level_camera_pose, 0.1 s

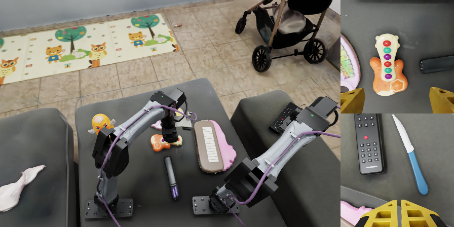R 480 657 336, 39 87 30, 62 -1 -78, 0. L 17 780 400, 18 98 0, 9 -1 -100, 65. Camera 935, 1 84 54, 100 -1 0
R620664334539587530562499422000 L504695350518598500509499400065

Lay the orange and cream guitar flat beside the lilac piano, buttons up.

R620664334539587530563499422040 L505695350518598500508499400066
